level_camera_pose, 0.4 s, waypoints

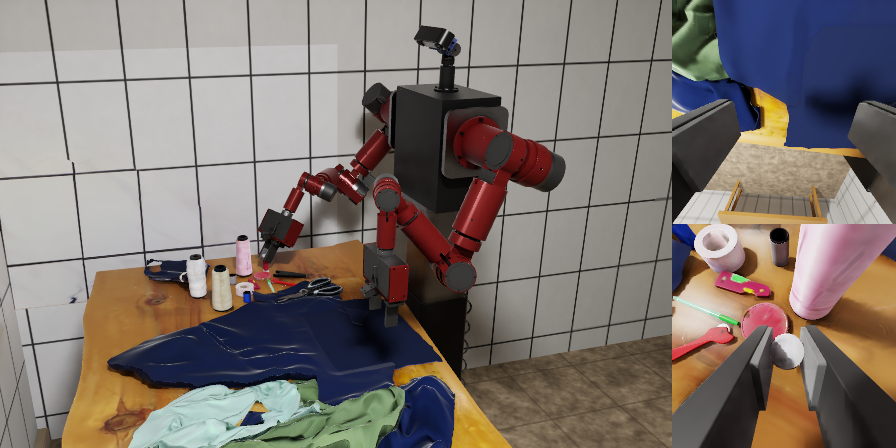R -225 822 1946, -44 82 -37, -64 0 77, 19. L 109 713 1359, -1 100 0, -35 0 94, 78. Camera 875, 0 34 94, 100 0 0
R444705736456582463436500577019 L527678590499600500465500594078

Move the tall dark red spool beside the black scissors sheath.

R444695736456582463436500577013
